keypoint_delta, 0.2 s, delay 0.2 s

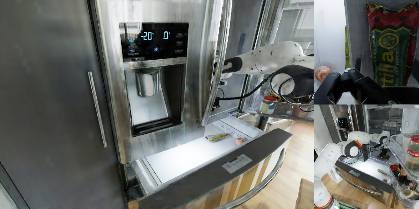R 335 473 913, -1 100 -7, -43 6 90, 75. Camera 747, -1 43 90, 100 2 0

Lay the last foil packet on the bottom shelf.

R502467500497502506501500498
